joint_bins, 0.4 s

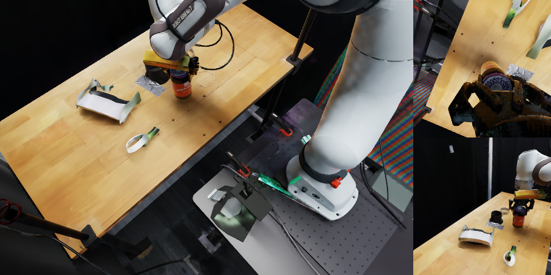R joints 10 12 2 -130 -1 140 67, 509 104 121, -5 -2 -100, 82 56 -5, 72. Camera -18 439 851, 35 -30 -89, -65 -76 0

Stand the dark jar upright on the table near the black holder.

128 136 128 128 126 136 130 91
